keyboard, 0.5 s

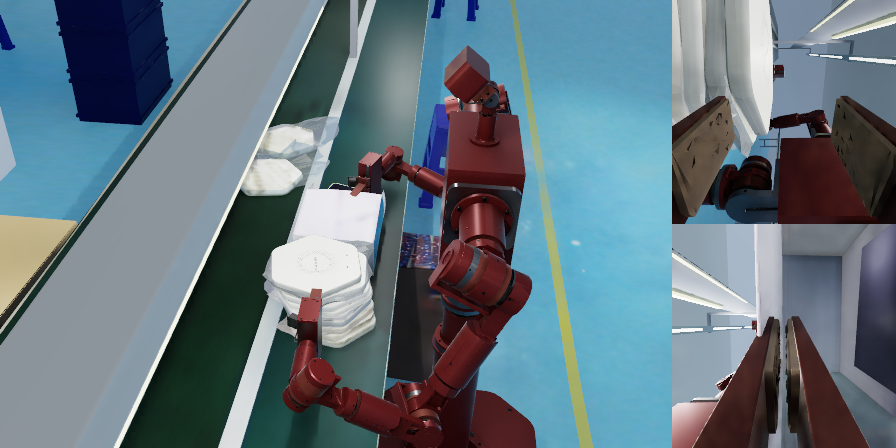R 53 1168 1851, -47 1 -88, 1 100 1, 2. L -44 1095 1290, 11 0 99, 1 -100 0, 47. Camera 1300, 0 56 83, 100 0 0

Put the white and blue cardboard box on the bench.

R> d12 f1 s1 x2 L> d2 f23 w15 x1
